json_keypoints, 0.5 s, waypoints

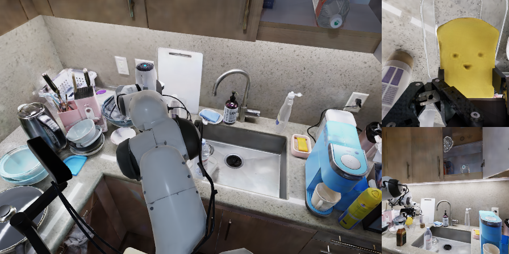R 689 474 147, 18 12 -98, -54 84 1, 62. Camera -107 -10 977, 67 23 -70, 33 -95 0
{"arm": {"points": [667.6, 458.9, 264.0, 711.5, 439.1, 146.7, 666.9, 508.0, 147.1]}}

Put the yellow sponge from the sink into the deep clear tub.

{"arm": {"points": [667.7, 463.5, 261.7, 701.5, 459.3, 144.7, 678.7, 495.2, 144.5]}}
